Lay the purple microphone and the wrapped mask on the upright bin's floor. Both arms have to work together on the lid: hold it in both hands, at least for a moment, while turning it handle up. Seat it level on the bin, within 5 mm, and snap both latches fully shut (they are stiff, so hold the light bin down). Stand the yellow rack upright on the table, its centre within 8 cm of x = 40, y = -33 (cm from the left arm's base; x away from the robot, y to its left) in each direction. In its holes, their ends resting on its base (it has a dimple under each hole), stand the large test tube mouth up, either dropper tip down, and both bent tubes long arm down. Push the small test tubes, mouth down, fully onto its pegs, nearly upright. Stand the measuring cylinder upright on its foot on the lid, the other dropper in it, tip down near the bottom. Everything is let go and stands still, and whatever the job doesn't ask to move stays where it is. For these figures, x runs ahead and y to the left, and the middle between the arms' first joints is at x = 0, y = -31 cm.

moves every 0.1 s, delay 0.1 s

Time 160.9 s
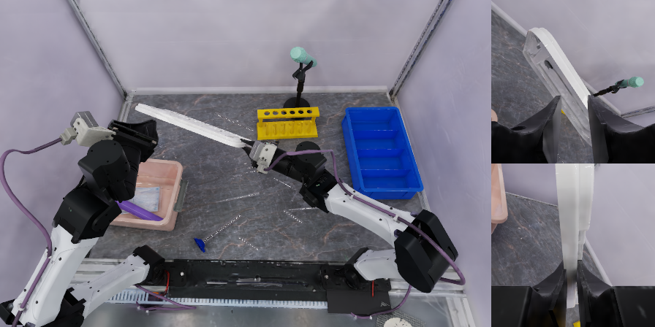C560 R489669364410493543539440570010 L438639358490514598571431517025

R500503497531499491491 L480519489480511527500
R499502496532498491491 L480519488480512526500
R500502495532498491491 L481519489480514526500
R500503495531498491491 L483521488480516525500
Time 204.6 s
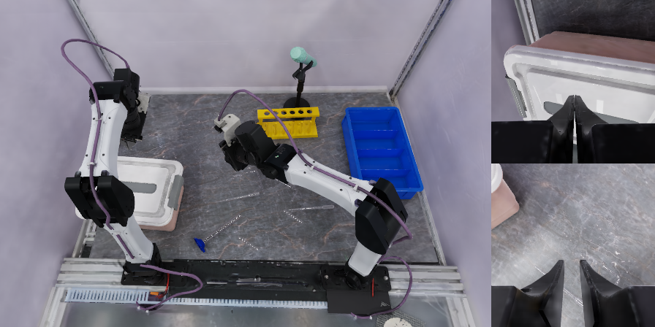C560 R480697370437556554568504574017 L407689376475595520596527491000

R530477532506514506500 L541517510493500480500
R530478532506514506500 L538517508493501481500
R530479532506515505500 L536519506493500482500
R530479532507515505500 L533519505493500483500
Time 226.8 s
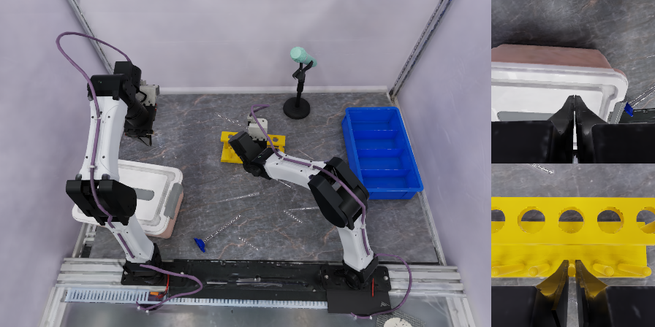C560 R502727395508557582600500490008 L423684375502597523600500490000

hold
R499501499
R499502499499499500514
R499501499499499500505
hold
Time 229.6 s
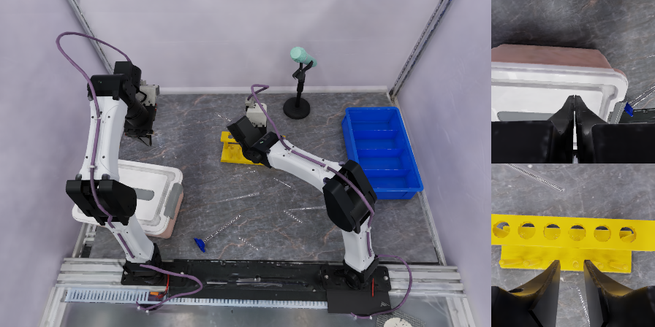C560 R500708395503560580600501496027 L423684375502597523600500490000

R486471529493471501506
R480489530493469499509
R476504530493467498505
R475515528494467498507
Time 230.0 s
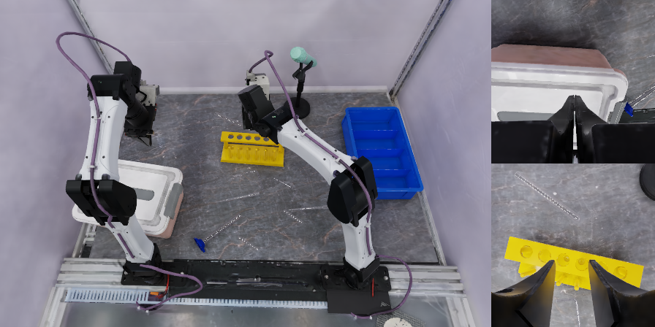C560 R499695407485561578599506515036 L423684375502597523600500490000

R475515526496467499500
R475513527500467501500
R474511528502467503500
R474515528505467503500
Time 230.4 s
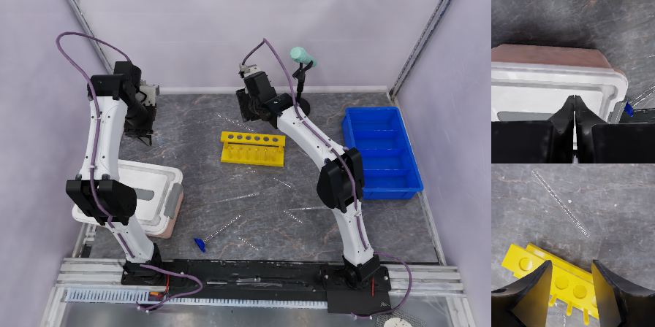C560 R495699416468564570592506538041 L423684375502597523600500490000

R473517530507467504500
R472521528509467505500
R470520529512467506500
R470520526514468507500
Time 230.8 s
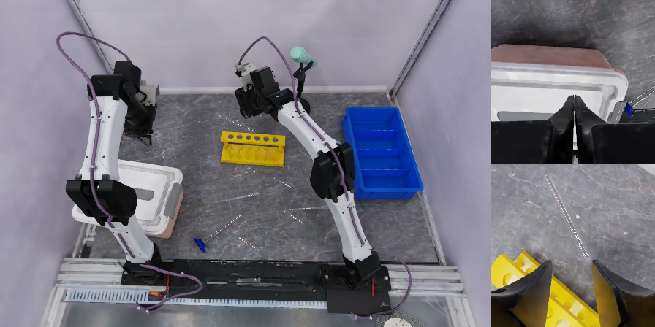C560 R492707425451563561581507558041 L423684375502597523600500490000

R471518525516468508500
R472517521517470509500
R474516518517471509500
R478516513515477508500
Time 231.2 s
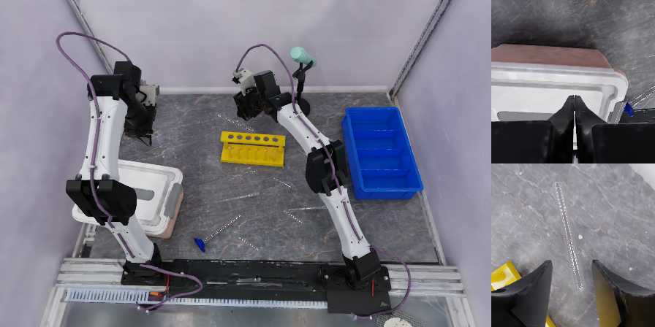C560 R487718432436557552565505575041 L423684375502597523600500490000

R481513509512482507500
R484508506510486506500
R486508503508489505500
R489511502505491504500
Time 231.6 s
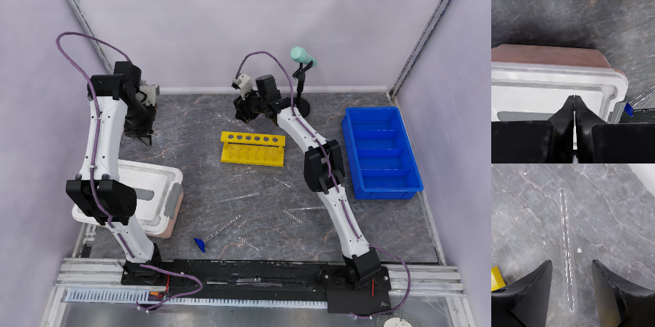C560 R485723435428551548556501583041 L423684375502597523600500490000

R491515501503492503500
R492518500502493502500
R493518499502493502500
R493511500503494503500
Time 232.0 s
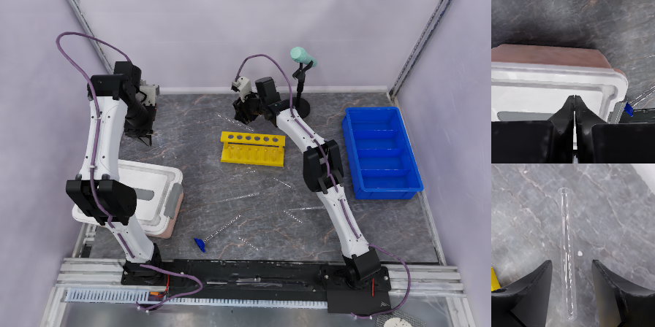C560 R484726435427551547554501584041 L423684375502597523600500490000

R493509500503494503500
R493510499503494503500
R493508499503494503500
R493509499502494503500
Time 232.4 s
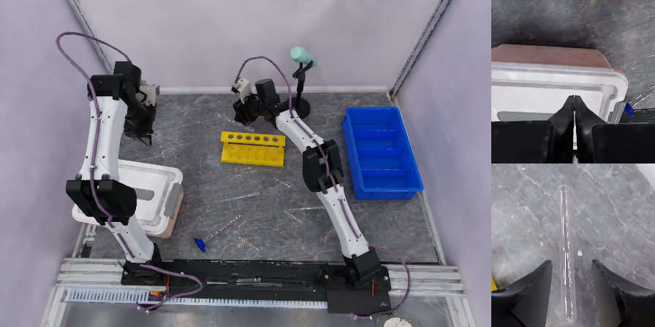C560 R484728435427550547554501584041 L423684375502597523600500490000

R493506499502494503500
R493504500503494503500
R493504499503494503500
R493504499503494503500
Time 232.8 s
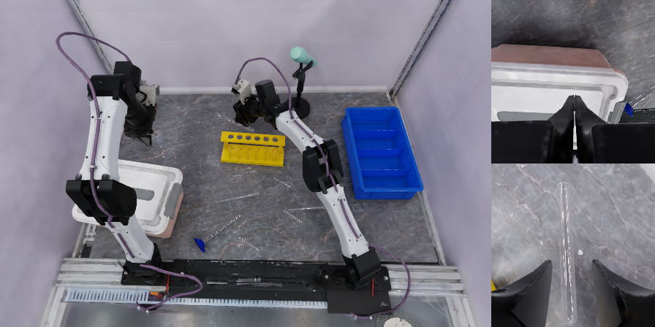C560 R484729435427550546554501584041 L423684375502597523600500490000

R494504499502495503500
R496506499501496501500
R499505499
R500503499
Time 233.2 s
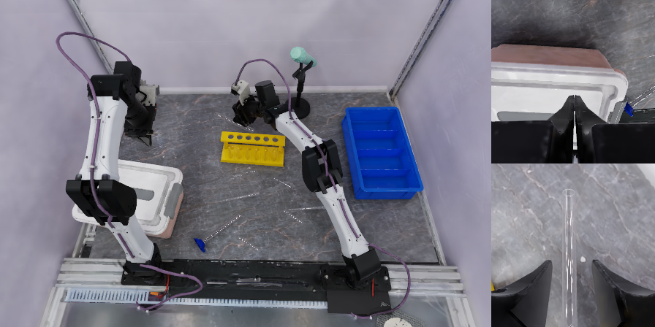C560 R482730435424547544550500586041 L423684375502597523600500490000

R501498500
R501495500
R501495501
R501495500
R501495500
R501495500
R501496500
R500496500
R500496500
R500496500
R500496500
R501496500
R500496500
R500496500
R500496501
R500496501
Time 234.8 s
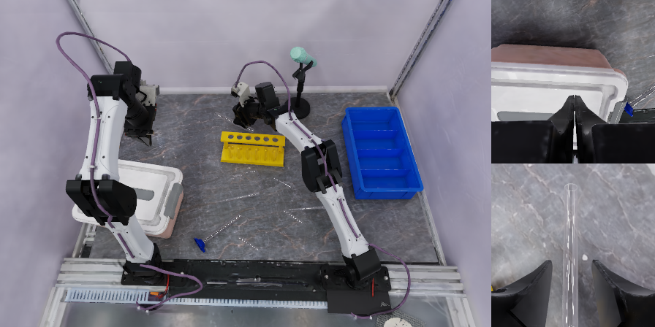C560 R482731435424548543549500587041 L423684375502597523600500490000

R500495501
R500495501
R500494501
R499496501
R499498501
R499502501
R499507500
R499512500
R499516500
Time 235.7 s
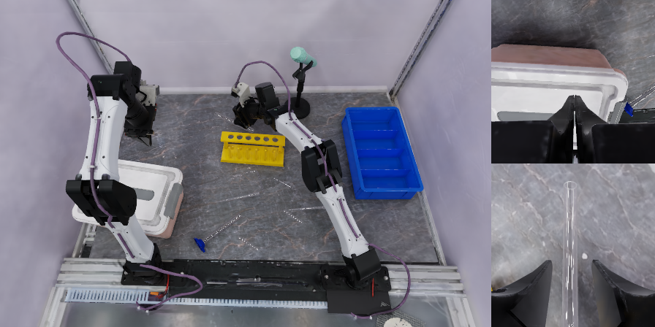C560 R482732435424549543550501587041 L423684375502597523600500490000

R499515500
R498512502
R498509502
R498508502
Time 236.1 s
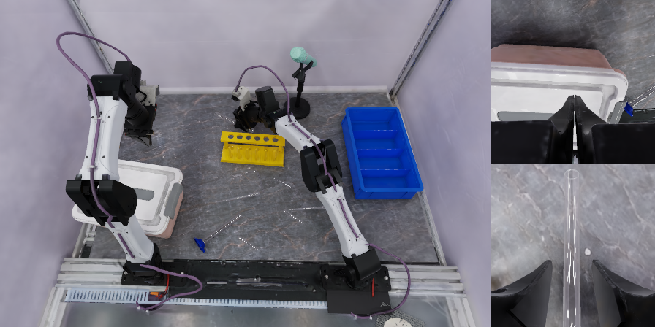C560 R483736434424549543550501587041 L423684375502597523600500490000

R498511502
R498515501
R499516500
R499517500
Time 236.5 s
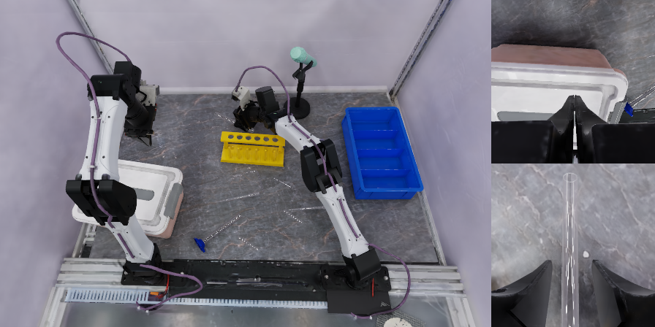C560 R482736435424548544550500587041 L423684375502597523600500490000

R500519499
R499516500
R499515500
R499515500
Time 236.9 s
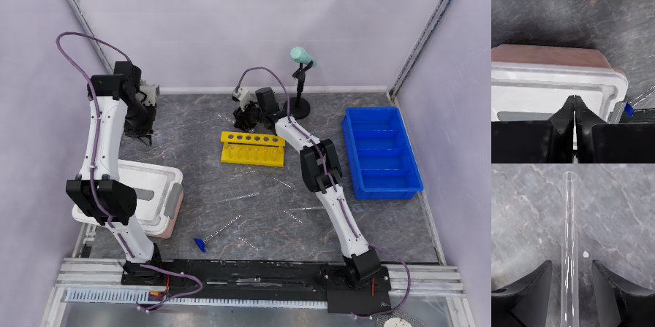C560 R482737435424548544550500587041 L423684375502597523600500490000

R500515500
R500515500
R500515499
R500516498
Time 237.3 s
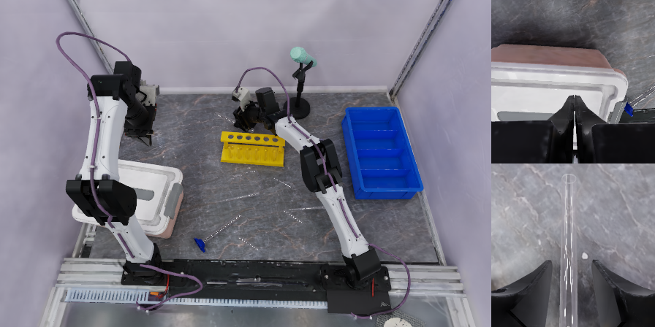C560 R482736435424547545550499587041 L423684375502597523600500490000

R500514498
R500512499
R500511499
R501510498
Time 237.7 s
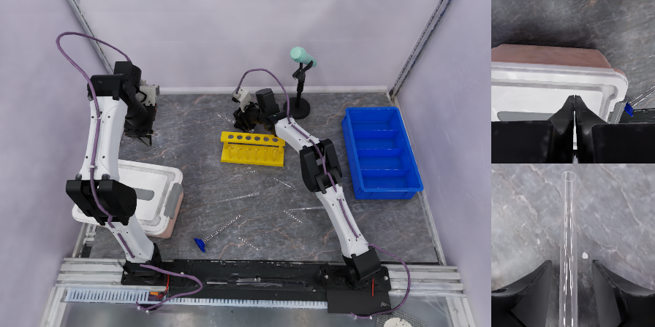C560 R482738435424547545550499587041 L423684375502597523600500490000

R501505499
hold
hold
R500500499499501500460
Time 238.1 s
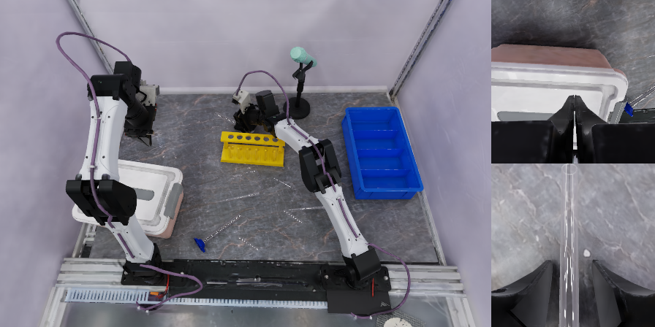C560 R482740435424547544550499587041 L423684375502597523600500490000

R500500499499500500460
R500500499499500500471
R501500499499501500483
R500500499499500500483
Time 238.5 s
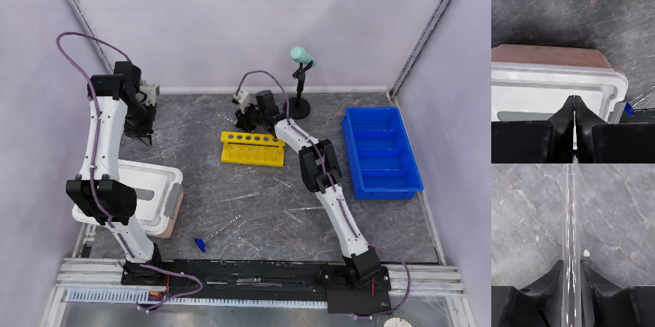C560 R482740435424547544550499587018 L423684375502597523600500490000

R500500499499500500483
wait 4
R500494499
R500489499
R500476499
R501463498
R502452498500502500490
R501442498502503501490
R502432498503505502490
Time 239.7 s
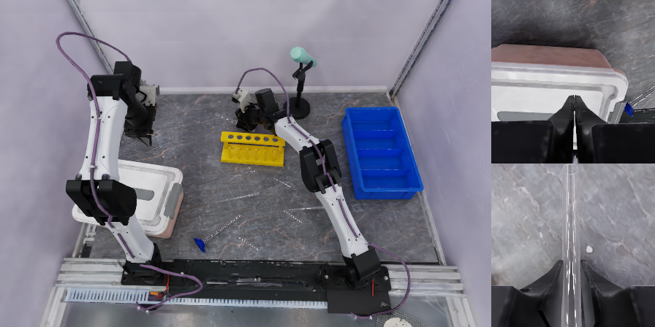C560 R483739433425551542550503586018 L423684375502597523600500490000

R503423499505507502490
R500427501507505503490
R503421499508507503490
R505421494506508503490
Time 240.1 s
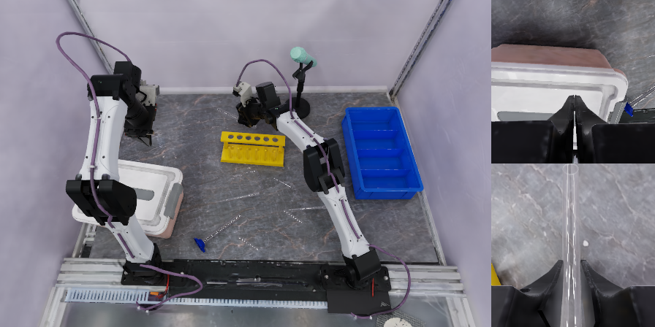C560 R485729433428553545555503583018 L423684375502597523600500490000

R513416486505511502490
R510427487505508502490
R515423484505510502490
R523427481506512502490
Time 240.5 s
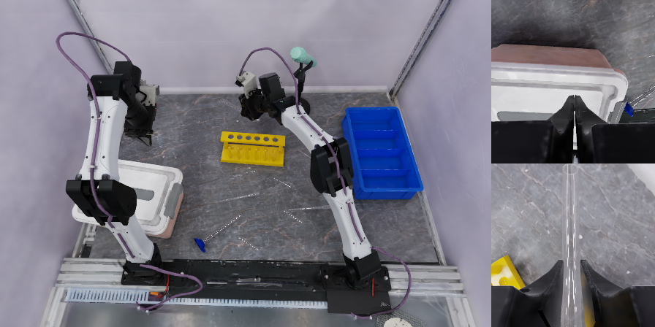C560 R489714430433553552562502578018 L423684375502597523600500490000

R536434472503514501490
R542442471504514501490
R543443477507514502490
R542452482508513503490
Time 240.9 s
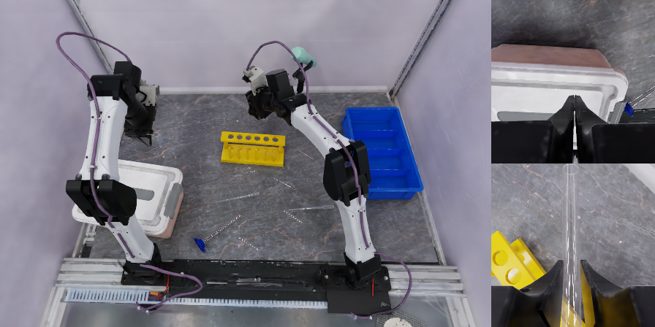C560 R498703421440556557570502571018 L423684375502597523600500490000

R544465486508513503490
R544472488508513503490
R540475488509512503490
R538475488510512504490
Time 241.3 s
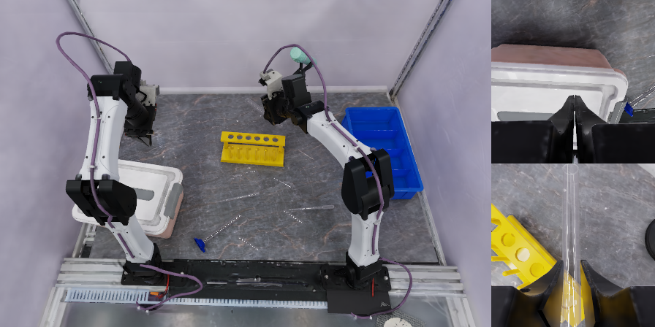C560 R512701413448558563578502563018 L423684375502597523600500490000

R537476489511511504490
R536478490511511504490
R536481491512511504490
R536486491512511504490
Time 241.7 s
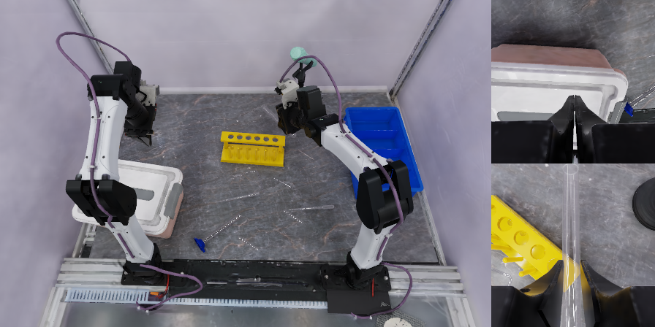C560 R523704406455559567584502555018 L423684375502597523600500490000

R534488491511510504490
R533490491512511504490
R533491492512511503490
R531493491512511503490
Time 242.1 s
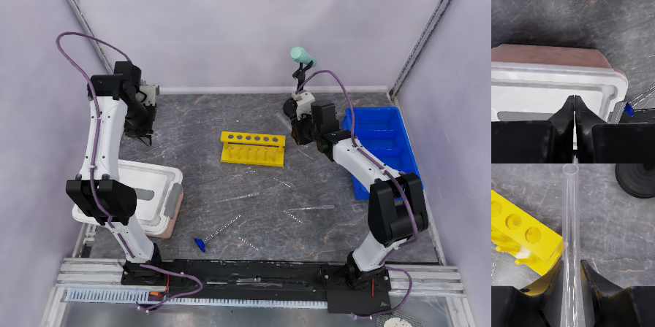C560 R534709399461558571589502546018 L423684375502597523600500490000

R530495492512511503490
R529497492512512503490
R527498492512511503490
R523501490512512503490
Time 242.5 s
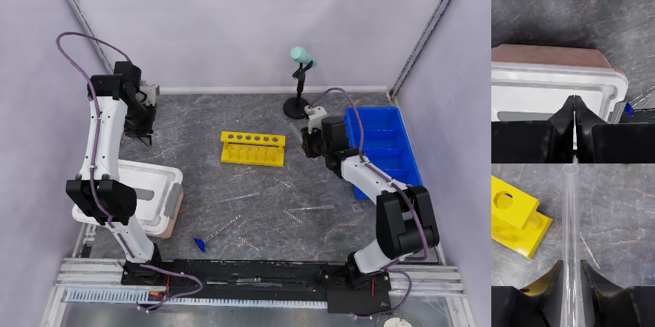C560 R544716392469558575593501538018 L423684375502597523600500490000

R520503490513513503490
R516502491513512503490
R508505492513512503490
R502505494514513503490
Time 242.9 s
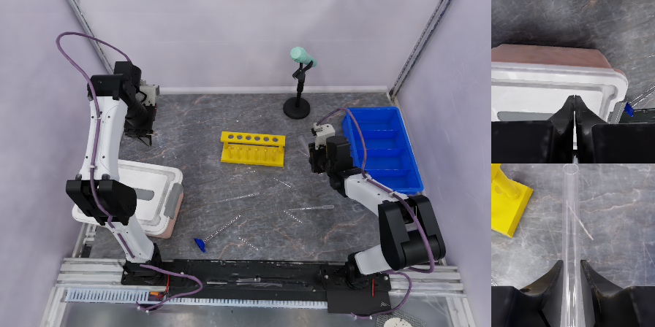C560 R550726383477558578596501528018 L423684375502597523600500490000

R497497500514510503490
R495496506513507503490
R497496513513506503490
R498496514511504503490
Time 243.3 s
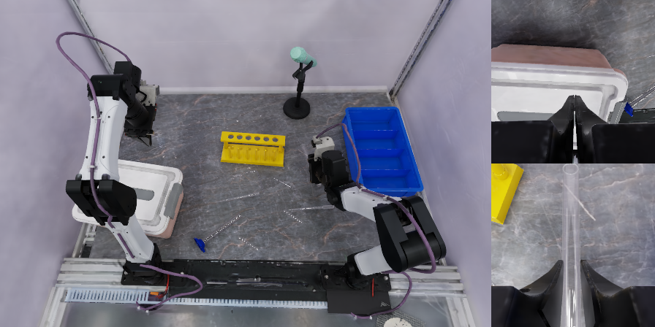C560 R550732380483555582598500521018 L423684375502597523600500490000

R498503509508503502490
R497501509508502502490
R497496510509502502490
R497498509508501502490
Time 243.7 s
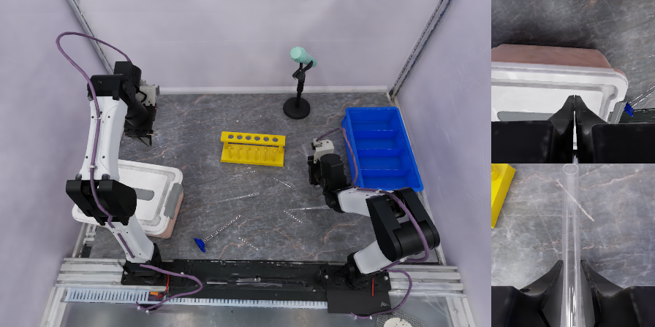C560 R551736380485553583598500518018 L423684375502597523600500490000

R496496509508501502490
R496494509508501502490
R496495508507501501490
R497496506506500501490
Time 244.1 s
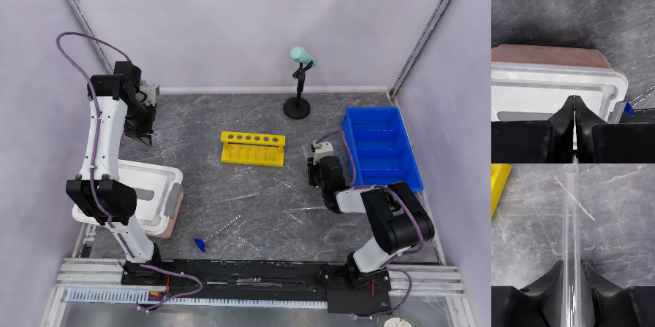C560 R551739381485552584598500518018 L423684375502597523600500490000

R497497505506500501490
R497499504505500501490
R497501504504500501490
R498501503504500500490
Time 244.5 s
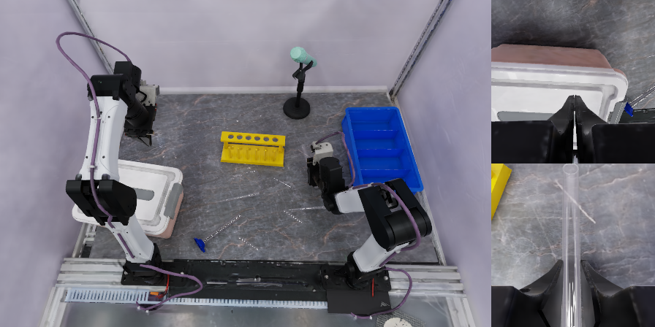C560 R551739382484550585598500518018 L423684375502597523600500490000

R498502502503500500490
hold
hold
hold
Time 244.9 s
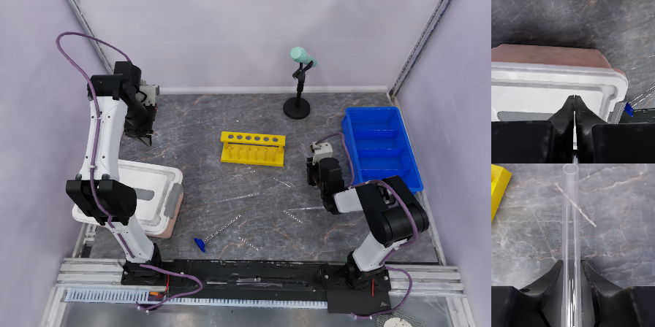C560 R550740383484548586598501518018 L423684375502597523600500490000

hold
hold
hold
hold
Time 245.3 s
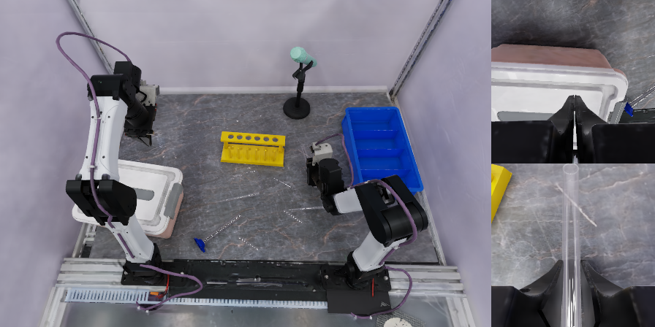C560 R550740382484548586598500518018 L423684375502597523600500490000

hold
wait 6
R500499500500500500514
R500499500500500500505
hold
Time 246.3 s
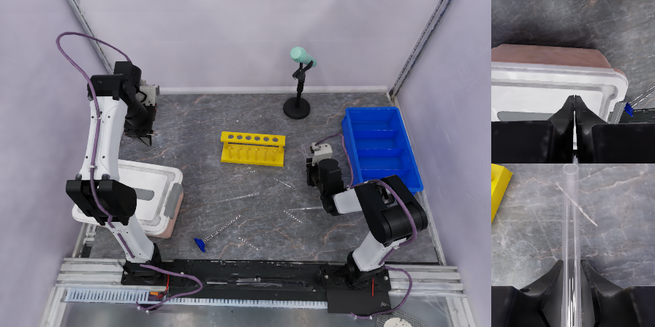C560 R550740382485548587598500518022 L423684375502597523600500490000

R500499500500500500495
hold
hold
hold
R500499500500500500515
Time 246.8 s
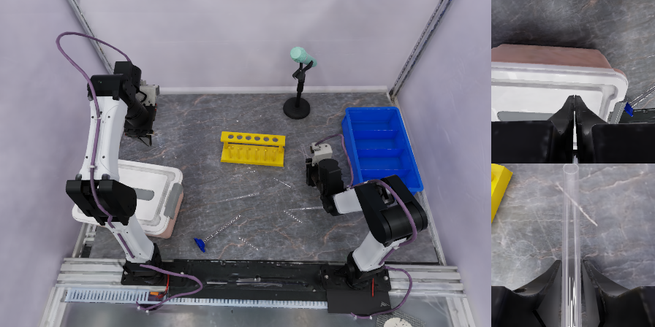C560 R550740382485548587598500518022 L423684375502597523600500490000

R500499500500500500515
R500499500500500500511
hold
hold
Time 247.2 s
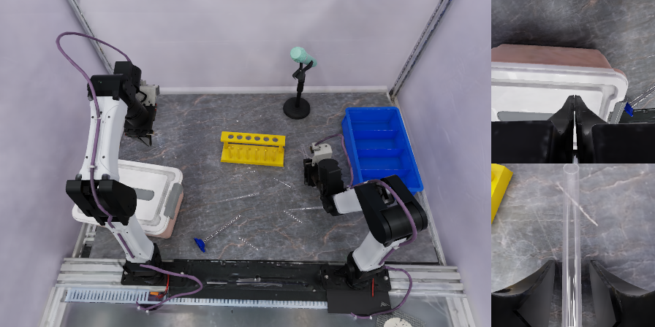C560 R550740382484548587598500518037 L423684375502597523600500490000

hold
R500499500500500500505
R500499500500500500505
R500499500500500500505
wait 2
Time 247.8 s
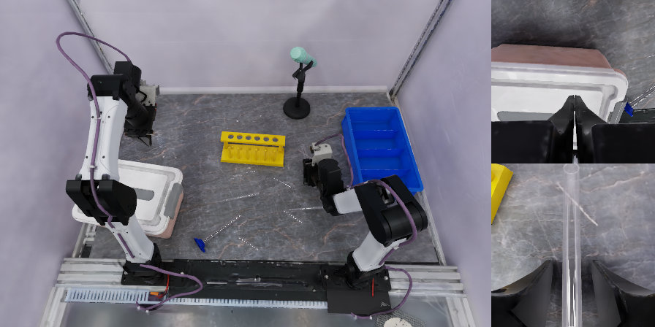C560 R550740382484548586598500518041 L423684375502597523600500490000

hold
R500494501
R500489501
R501476501
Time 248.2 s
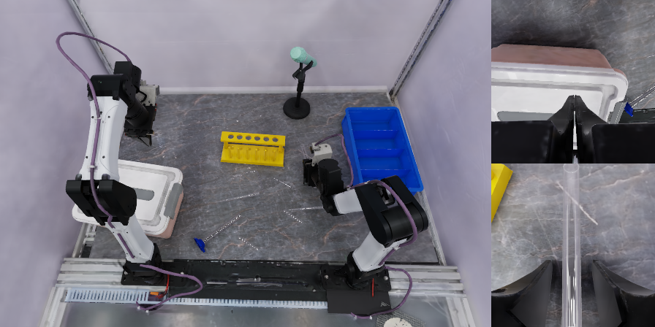C560 R550740382485549586598500518042 L423684375502597523600500490000

R500463504
R499454507500500501500
R499452509498500501500
R500463508489500498500
